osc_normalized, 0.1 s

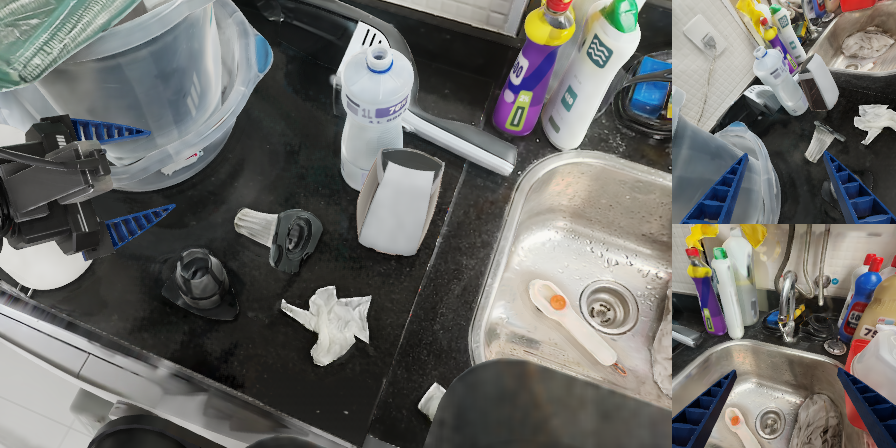R 436 -312 161, 92 26 -28, 28 -96 3, 101. L 289 363 261, 73 -51 -45, -68 -58 -45, 73. Camera 31 70 813, 43 16 -89, 34 -94 0

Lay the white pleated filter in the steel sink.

[0.000, 0.000, 0.000, 0.000, 0.000, 0.000, -1.00, 0.077, -0.108, -0.043, 0.149, -0.144, -0.226, 0.05]
